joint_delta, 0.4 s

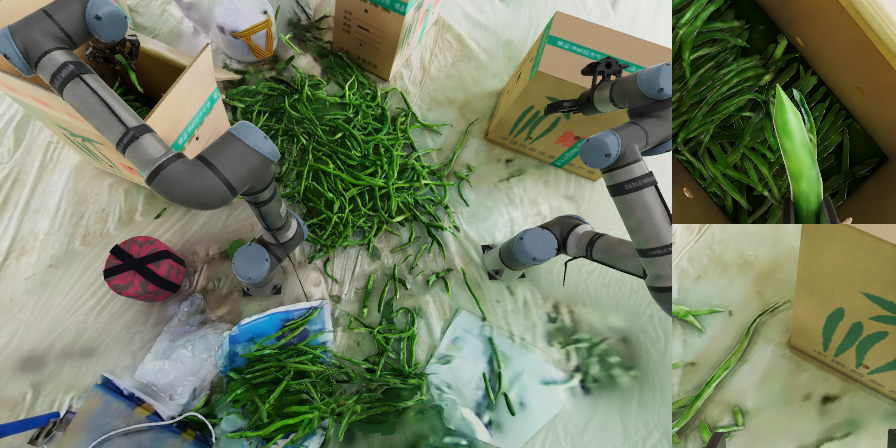R joints -72 -52 -113 -78 81 16, 368 -517 401, 47 -1 -88, 0 -100 1, 87. L joints -46 -98 -59 -104 86 21, 507 746 477, 16 6 -99, 39 -92 0, 17. Camera -261 245 1196, 35 -6 -93, -7 -100 4

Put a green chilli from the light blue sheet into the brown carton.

L500503485513500499500
